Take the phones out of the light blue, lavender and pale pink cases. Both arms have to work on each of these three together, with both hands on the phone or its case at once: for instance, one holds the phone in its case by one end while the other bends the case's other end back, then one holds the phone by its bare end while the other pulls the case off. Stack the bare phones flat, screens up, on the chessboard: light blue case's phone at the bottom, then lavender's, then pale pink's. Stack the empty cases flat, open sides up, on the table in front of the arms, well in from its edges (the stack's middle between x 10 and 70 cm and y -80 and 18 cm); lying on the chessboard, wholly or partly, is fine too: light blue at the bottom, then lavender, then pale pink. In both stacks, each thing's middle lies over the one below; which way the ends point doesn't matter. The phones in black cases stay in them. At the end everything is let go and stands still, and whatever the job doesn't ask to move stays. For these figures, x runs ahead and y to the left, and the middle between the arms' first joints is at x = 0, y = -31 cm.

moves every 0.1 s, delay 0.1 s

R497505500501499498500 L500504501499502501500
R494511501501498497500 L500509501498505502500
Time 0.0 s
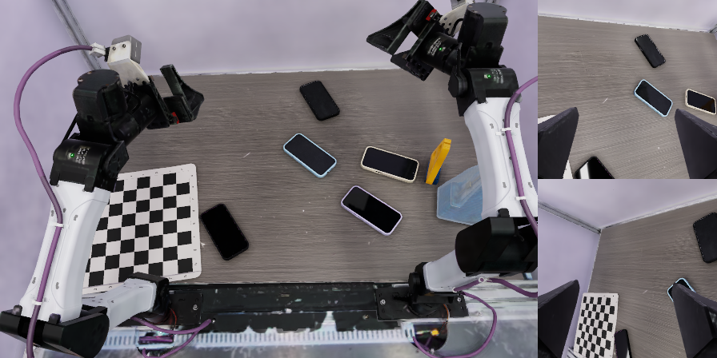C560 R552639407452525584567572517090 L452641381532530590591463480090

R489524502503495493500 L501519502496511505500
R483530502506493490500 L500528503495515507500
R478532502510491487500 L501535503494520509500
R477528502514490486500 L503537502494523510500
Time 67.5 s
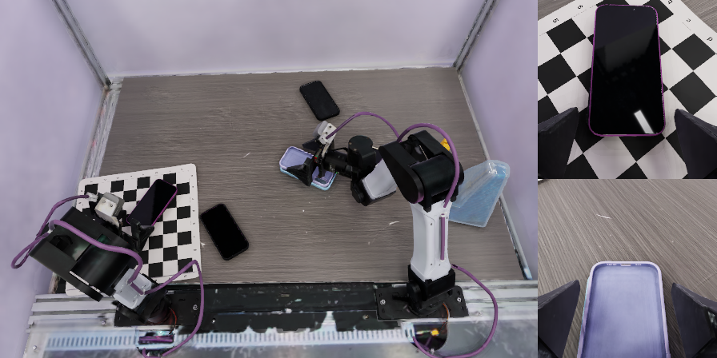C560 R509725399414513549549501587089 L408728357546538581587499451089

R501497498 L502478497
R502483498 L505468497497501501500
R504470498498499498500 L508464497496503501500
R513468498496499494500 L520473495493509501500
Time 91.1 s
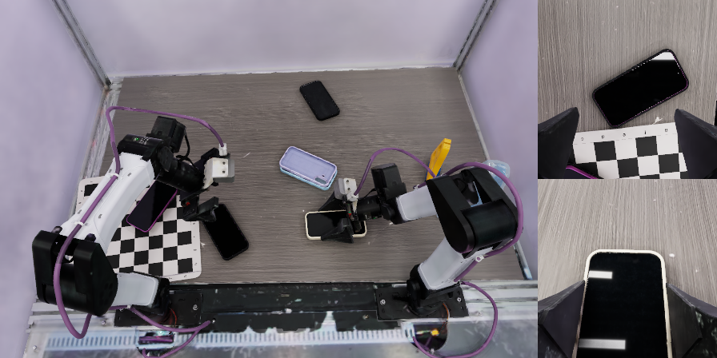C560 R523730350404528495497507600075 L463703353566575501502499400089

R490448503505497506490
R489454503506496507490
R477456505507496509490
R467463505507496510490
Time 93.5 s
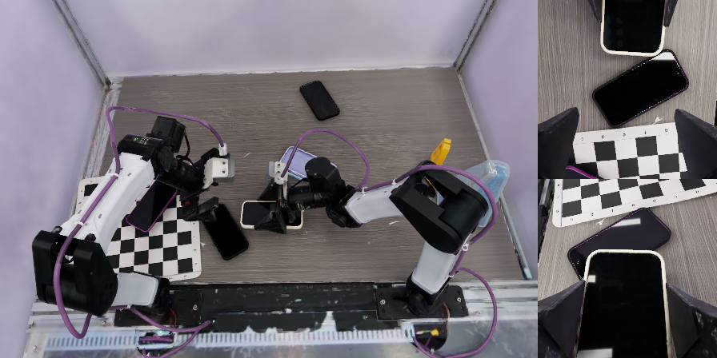C560 R482717352403525500504514599075 L463703353566575501502499400089

R481457506514496515490
R484457506513496515490
R485458505513495515490
R486459504513495515490
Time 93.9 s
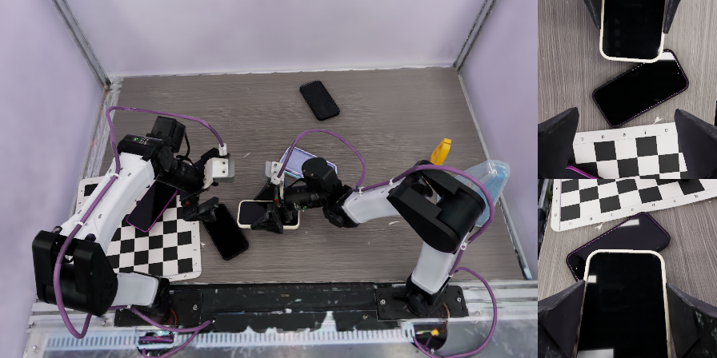C560 R480717353403525501504513599075 L463703353566575501502499400089

R486459504513495515490
R487461503513495515490
R489467502511495513490
R492474500509496510490
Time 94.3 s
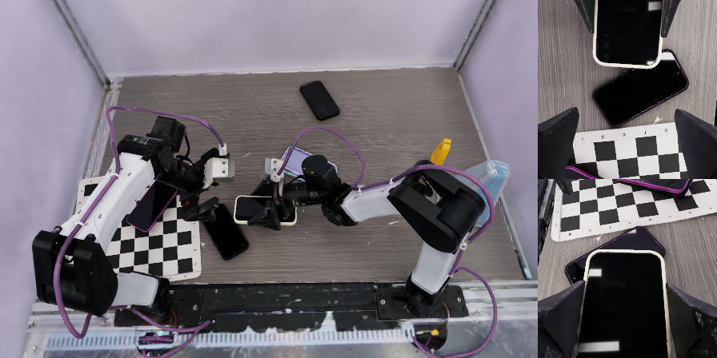C560 R478712354402519501502509600075 L463703353566575501502499400089

R495480500507497507490
R497486501505499505490
R499491501504500504490
R499494502503501502490
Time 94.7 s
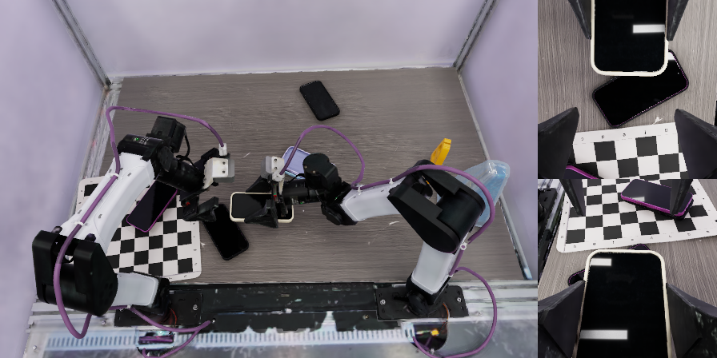C560 R477708353401513498498504600075 L463703353566575501502499400089

R500497502
hold
hold
hold
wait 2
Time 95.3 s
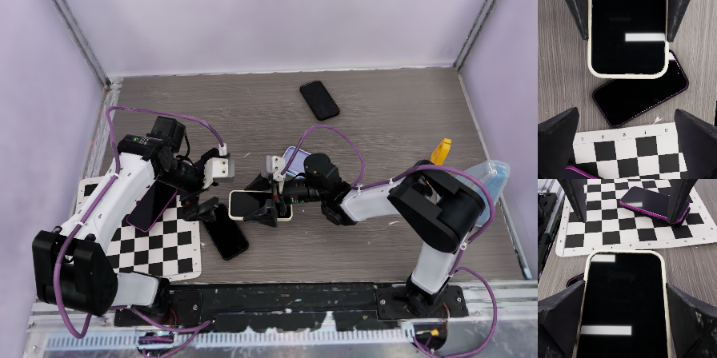C560 R476706354401511498498502600075 L463703353566575501502499400089

hold
hold
hold
hold
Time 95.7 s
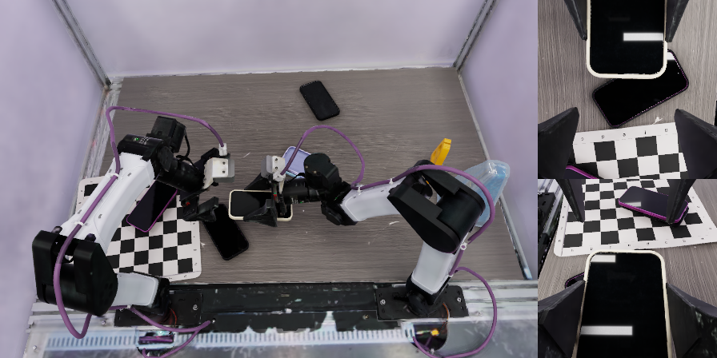C560 R476707354401512499499502600075 L463703353566575501502499400089

hold
L501502500
L502504500
L504508500
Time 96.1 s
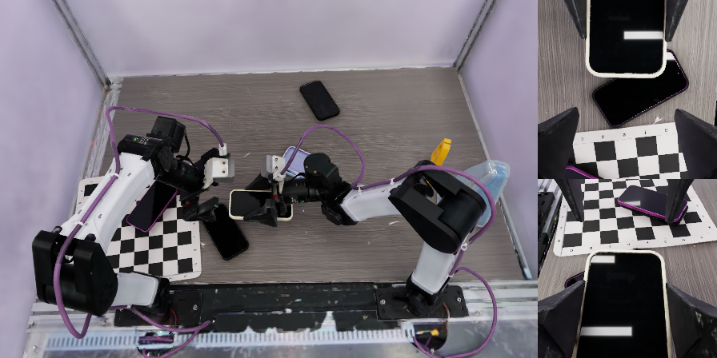C560 R477706354401512499499502600075 L463703353566575501502499400089

L506513500499501500500
L509515499
L512515500
L517513501
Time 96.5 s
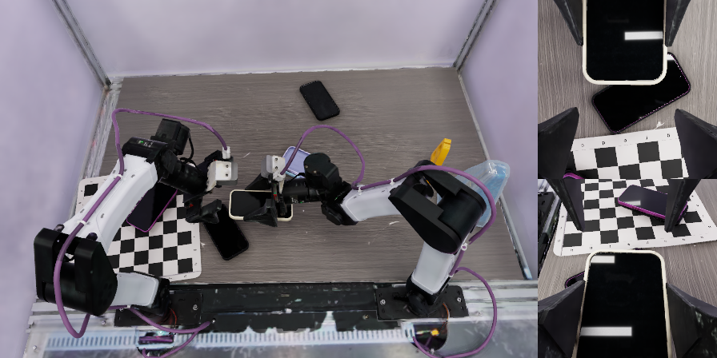C560 R477707354401512499499502600075 L465705353566575500500500400089

L520511502
L521508503
L520508504
L514507504499497502500
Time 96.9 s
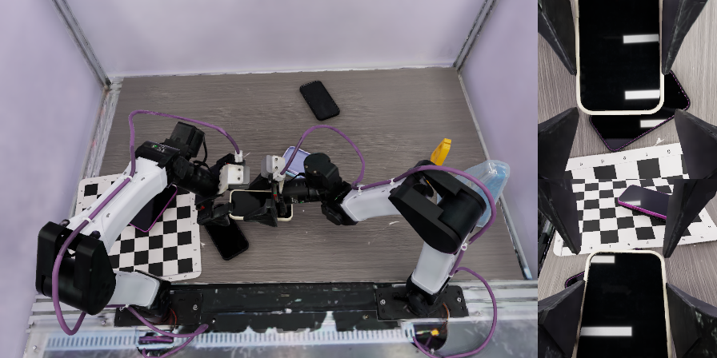C560 R477707354401512499499502600075 L472707352567574498498499400089

L509507504499497502500
L504506504499497502500
L501505504500497501500
L500504503500497501471
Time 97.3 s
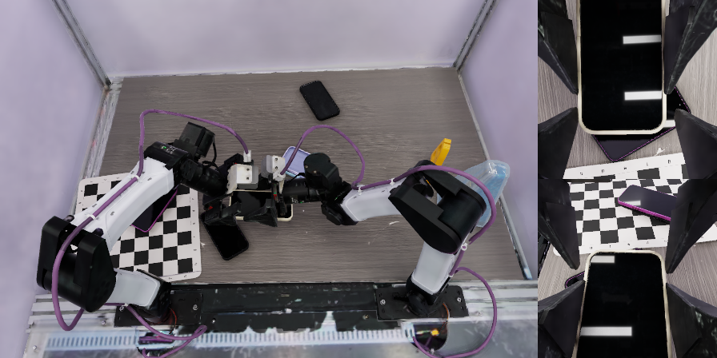C560 R477707354401512499499502600075 L475708352567575498499499400089

L499504502500498501471
L498503501500498502479
L498503500499498501486
L497503500499498501486
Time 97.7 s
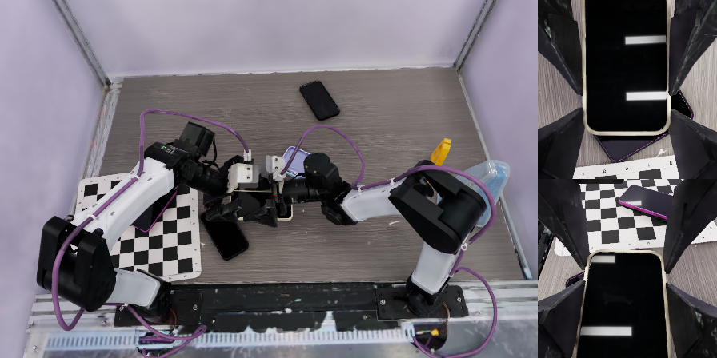C560 R477707354401512499499502600075 L475708353567575499499500400075

L497503500499498500486
R501500500500500502508 L497504500499498495490
R501499500500500504500 L497506500499499489490
R501498501500500506500 L497507499499499481490
R499494502501500509500 L496505501500499476490
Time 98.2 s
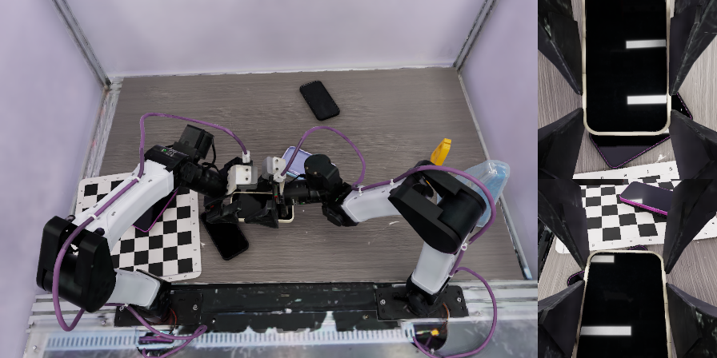C560 R477708353401513499499504600076 L476710352571571498499499400075

R498493501502499511500 L496504503501499473490
R498494500502498512500 L498505502501499472490
R499493501502498512500 L499504503501500472490
R500492501502499513500 L501503503502500471490
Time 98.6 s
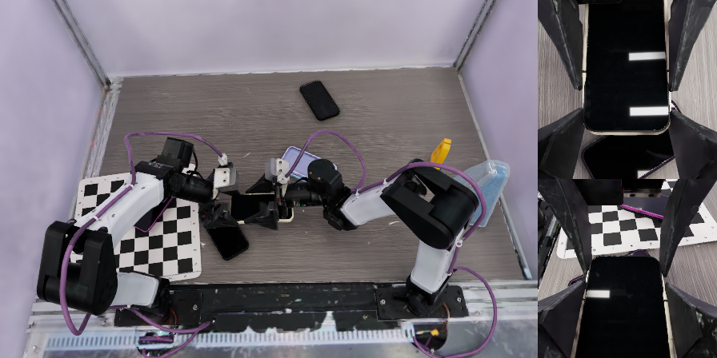C560 R477708353400507499499504600076 L475712352587550499500497400075

R501490502503499512500 L502501505502500473490
R501490503503499511500 L503500504503500475490
R501488504503499509500 L503496506503500480490
R501487504503499508500 L502494506503500484490
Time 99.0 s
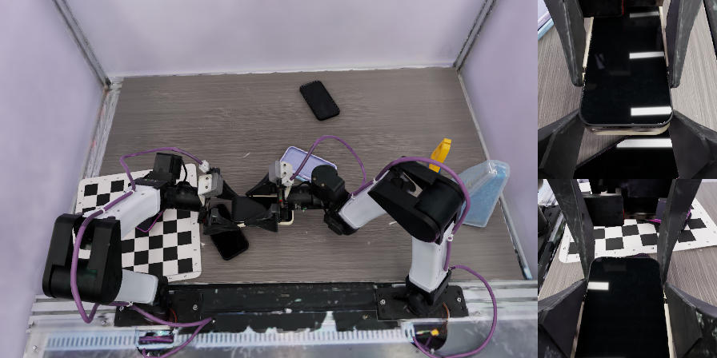C560 R477709352400501499499505600076 L475714351596529500501496400075

R500488503503499507490 L502493505502501489490
R500490502503499506490 L501494504502501492490
R499492500502499505490 L500496502501501495516
R498493499502499504490 L499496501501500496516
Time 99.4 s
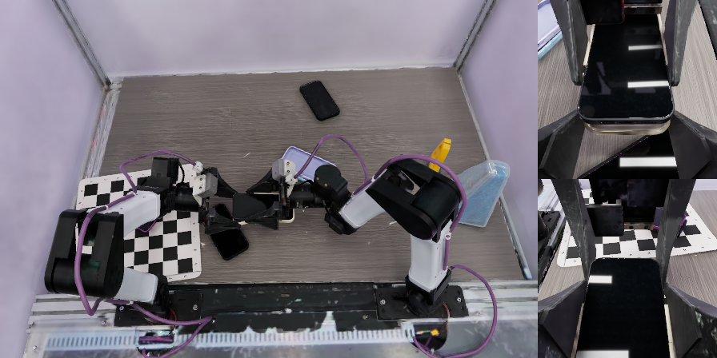C560 R478707354400497499499504600075 L476714353598520500501498400075

R498494499502499503490 L499497500500500496514
R499502500 L499498499
R500509501498500497490 L499498499
R499511501497501496490
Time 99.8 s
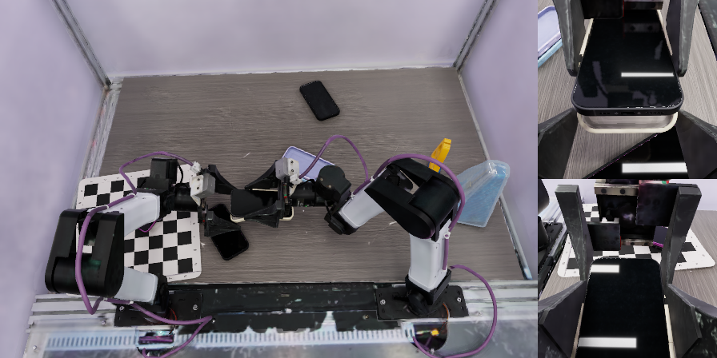C560 R477703353400491498498499600075 L476713353599517500500499400089

R500510501497501496490
R500509501497501496490 L500500500499500502500
R500507502498501496490 L500499500499500503500
R499505501499501494490 L501495500500500510500
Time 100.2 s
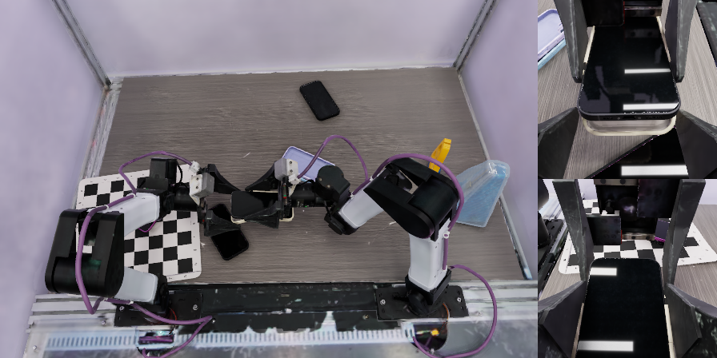C560 R477705353400493498498502600075 L476713353599516500500498400089

R498502501500500492490 L502490502501500517500
R498497502502500492490 L502486504503500521500
R498489501504500493490 L502487501504500522500
R498485500505500495490 L499494498501499521500
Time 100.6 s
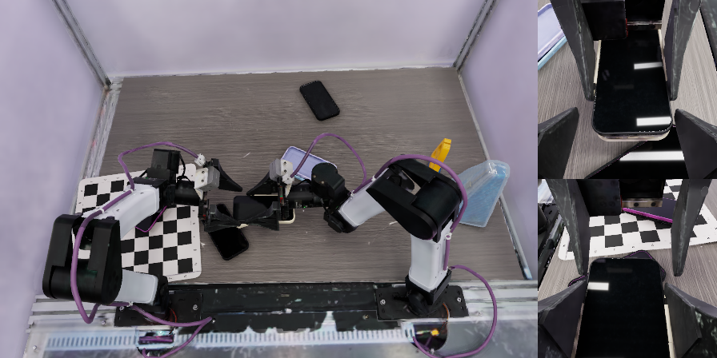C560 R478710353400503498498507600075 L477709354597526500500498400089

R498487500505500496490 L498498497500499520500
R497491499504500496490 L498497499501499519500
R497492499503500495490 L498494501502500519500
R497489499504500496490 L498493501503500517500
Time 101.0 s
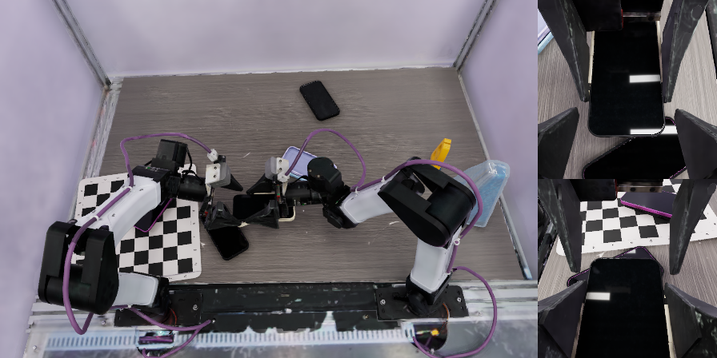C560 R477710354400510498499506600075 L477708353592540499500496400089

R498485500504500499490 L497494502504499513500
R498483500505500501490 L497497501504499509500
R498485500505500502490 L497498501503499507500
R498484500505500503490 L498496501504500505500
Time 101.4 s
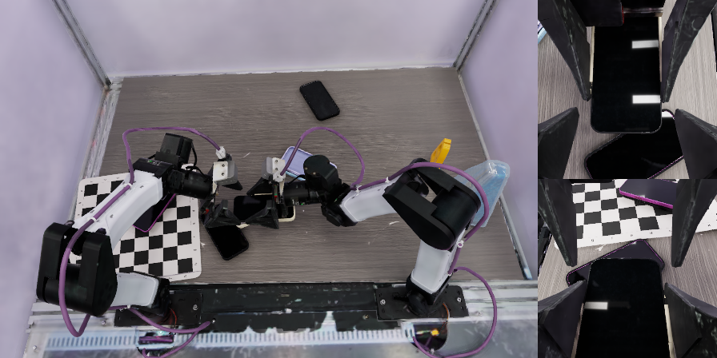C560 R477711354401515499500507600075 L477707353587548499501496400089

R497482500505499504490 L499496502504500504500
R497482500505499504490 L500495502504501503500
R497486500504499503490 L500494503504501503500
R498493500 L500495503504501502500
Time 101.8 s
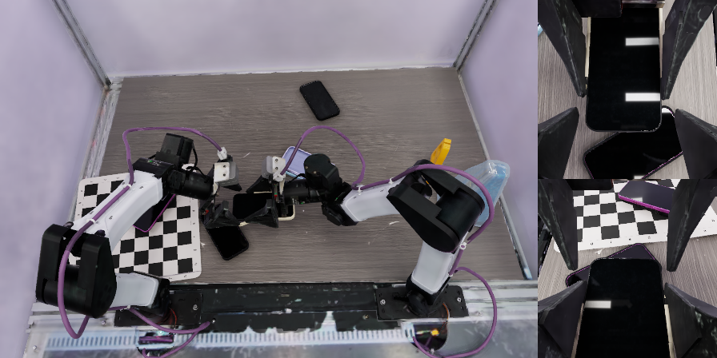C560 R477708354401513499499503600075 L477707353586551499501496400089

L500498502
R500502499
R500502499
R500502499
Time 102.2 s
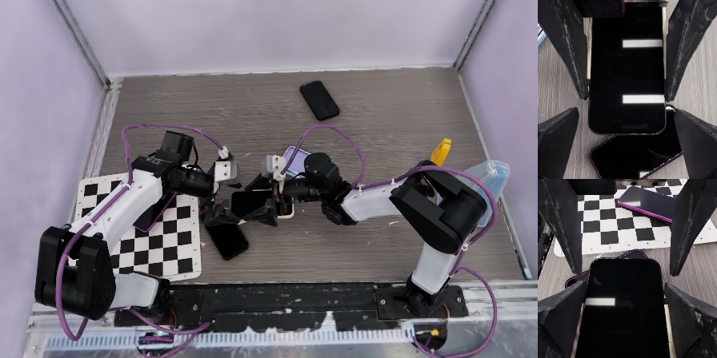C560 R477706354401512499499501600075 L477706353585552500501499400089

R500502500
R500502500
R500502500
R500502500
R500502500
R500502500
R500502500
R500502500 L500503499
R500502500 L500503499499500499471
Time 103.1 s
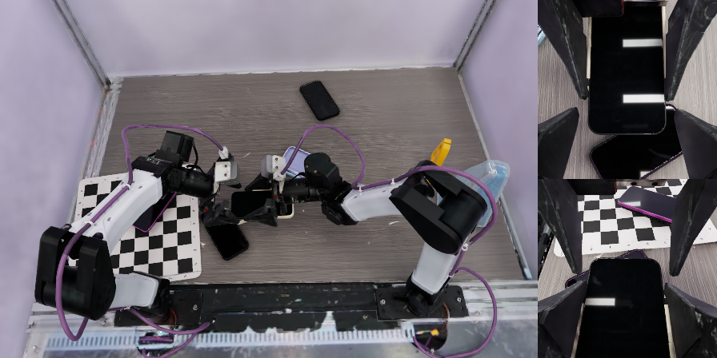C560 R477706354401512499499501600075 L477706353585552500501499400089

L500504500499500499471
R500502500 L500504500499500499479
R500502499 L500504500499500499490
L500503500499500500490
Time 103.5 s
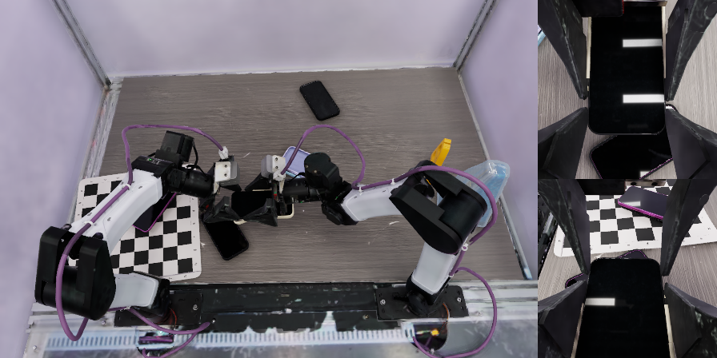C560 R477706354401512499499501600075 L477706353585553500501499400072

L500502500499500501490
L499498500499500504490
L499494500499500508490
L499490500500500512490
L498488500500499513490
R501502499 L498488499499499512490
R501504498 L498489498498499510490
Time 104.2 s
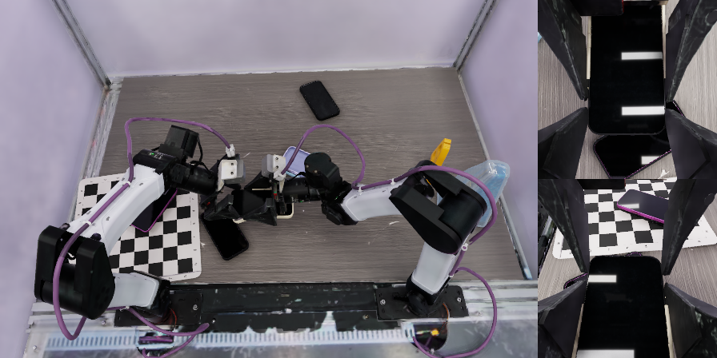C560 R476705354401510499499500600075 L476705354580560500500500400072

R502506498 L498489498498499509490
R502507498497500498490 L498488498498499509490
R502508497498500498490 L497488498499499508490
R502508497498500498490 L497490498499499506490
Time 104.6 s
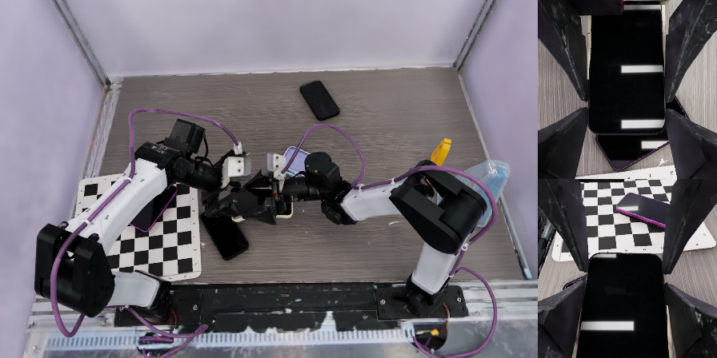C560 R476704355400509499499500600075 L477703354575567500500500400072

R503508498498500498490 L497492498499499504490
R503508498498500498490 L497495499499499503490
R502505499 L497496500499499503490
R502504500 L497496500499498503490
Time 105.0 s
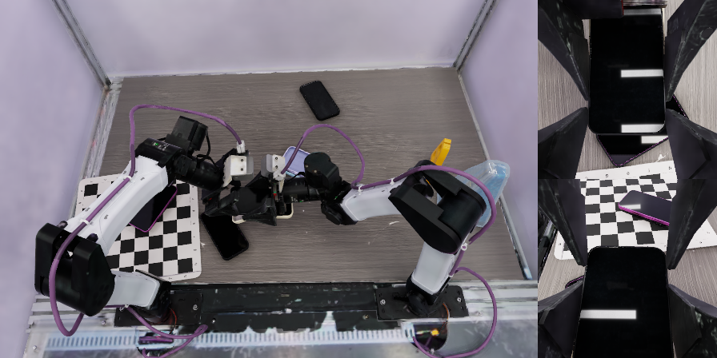C560 R476705354401510498499501600075 L477701353573568500500500400072

R502504500 L497496500
R502505500 L497497500
R503505500 L497498500
R502505500 L498498500
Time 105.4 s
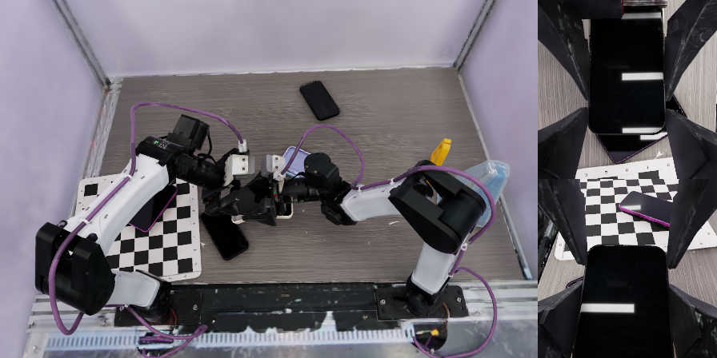C560 R476705354400510498498501600075 L477701353572570499500499400072

R502505500 L498498500
R502505500 L498498501
R502504500 L499498501
R502505500 L499498501
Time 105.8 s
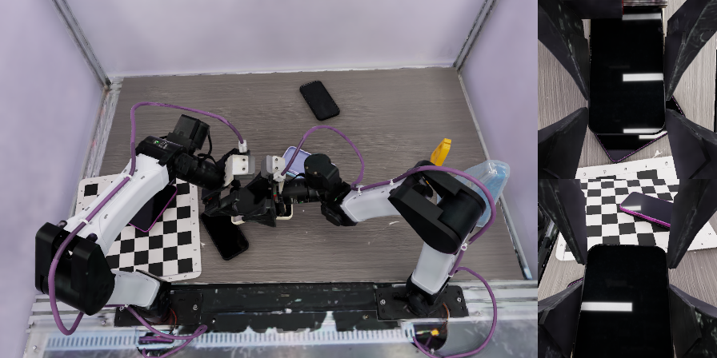C560 R476705353400510498498501600075 L477701353571570499500499400072

R502505500 L499499501
R502505500 L499499501
R502505500 L499499501
R502505500 L499499501
R502505500 L499499501
R502505500498500498506 L499499501
R502505501 L499499501
R502505501 L499499501
R502504500 L499499501
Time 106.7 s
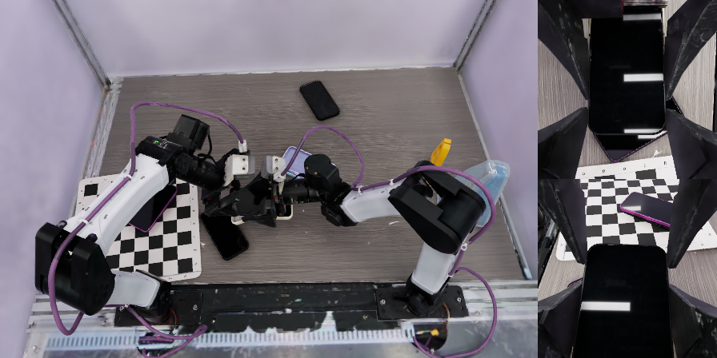C560 R476705353400509498498501600075 L476701353571570499500498400072

R502504500
R502504500 L499499502
R502504501 L499499502
R505504501498500498508 L497499502
R507504501 L495500502
R510504501 L492500502
R509497502 L495500502502502498490
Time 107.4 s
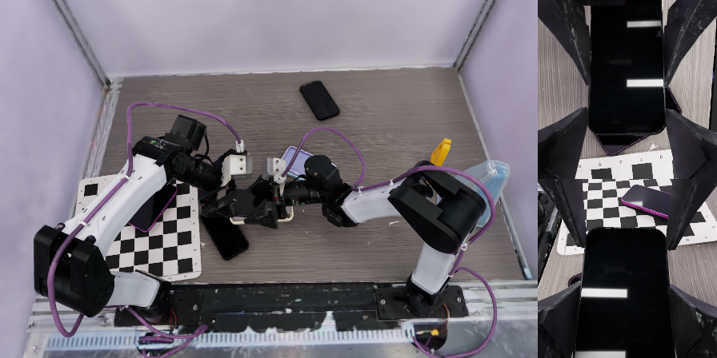C560 R478708353401513498498503600076 L474701352569572500503497400072

R507487502502500503500 L499499503503504496490
R506481503504500505500 L500499503502505495490
R507476503505499506500 L499498503502505494490
R508472503505499507500 L496496503502505493490
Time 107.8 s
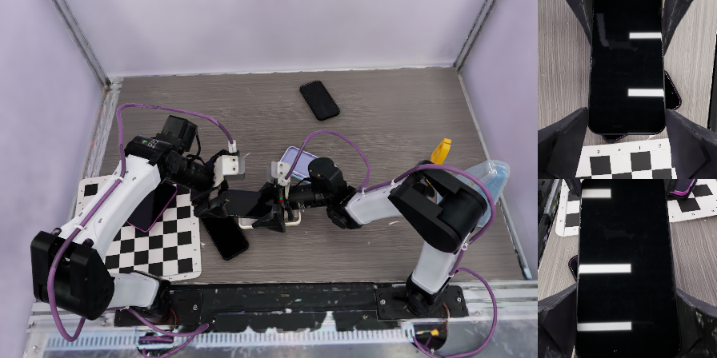C560 R482713352402518499500507600076 L469701352568573501504497400072

R512470503506498508500 L492492503502505490490
R515471503506498508500 L489489503502505489490
R518472507506499508500 L483488503503502486490
R519473511507500507500 L480489502503500485490
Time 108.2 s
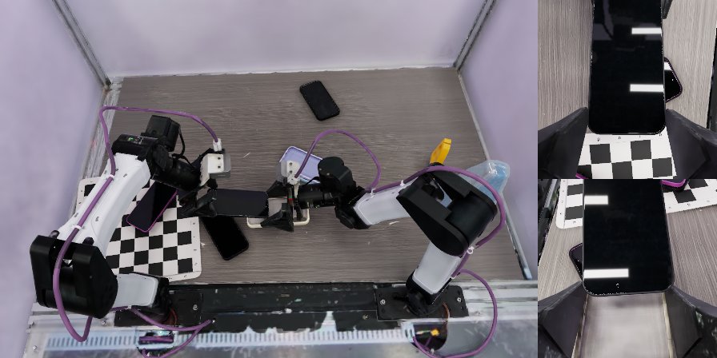C560 R487714353402518500501508600076 L462700354570571503507498400071

R517471526508505507500 L479496496501495483490
R515470537509509507500 L479501493501491483490
R513471545509511507504 L479508491501487482490
R512471549509513506500 L478512491500484482490
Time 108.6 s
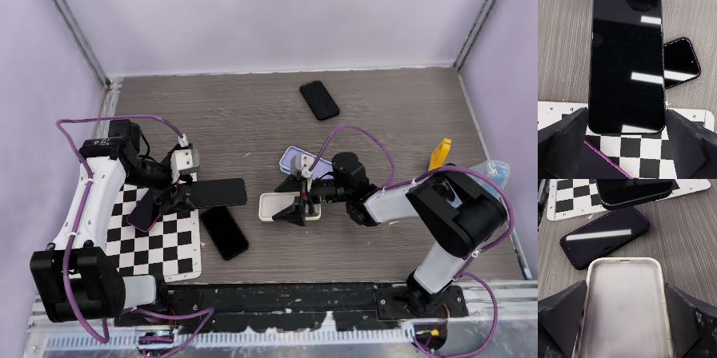C560 R495714358402518506508509599075 L449698356572567518521503402071

R511471553509514506500 L478513495501482482490
R510471557509515505500 L478513498502481482490
R510473561509517505500 L479513500504481482490
R512475562508518504500 L478512503506481483490
